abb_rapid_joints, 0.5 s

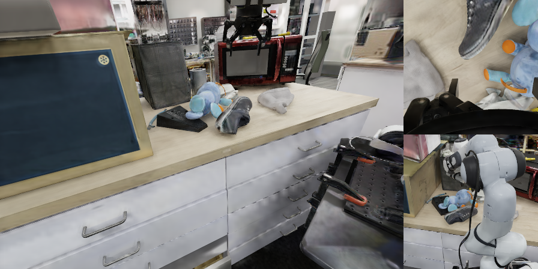R joints -17 -10 23 -128 -7 128 60, 535 26 238, 18 -14 -97, 78 62 5, 88. Camera 192 565 283, 65 -58 -48, -70 -71 -9
MoveAbsJ [-17.4,-10.5,22.7,-128.5,-7.3,128.1,59.6], vmax, fine, tool0;
g_MoveTo 87.8;

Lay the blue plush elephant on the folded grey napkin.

MoveAbsJ [-16.3,6.3,26.5,-110.5,-13.1,118.8,73.3], vmax, fine, tool0;
